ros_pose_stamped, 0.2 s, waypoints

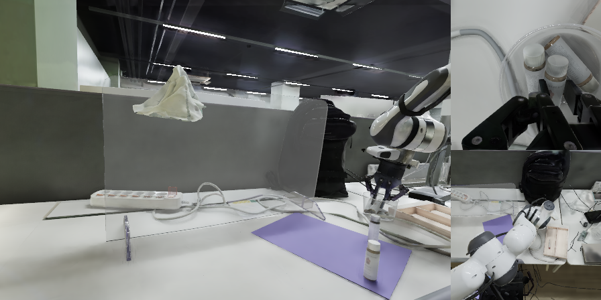R 557 -513 50, 20 3 -98, -92 -33 -20, 25. Camera 47 317 297, 92 -39 -10, -38 -92 5
pose: {position: {x: 0.5571, y: -0.5125, z: 0.0504}, orientation: {x: -0.812, y: 0.575, z: -0.072, w: 0.072}}
gripper: {position: 0.0254}

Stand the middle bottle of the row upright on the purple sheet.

pose: {position: {x: 0.5561, y: -0.5139, z: 0.0489}, orientation: {x: -0.811, y: 0.577, z: -0.071, w: 0.067}}
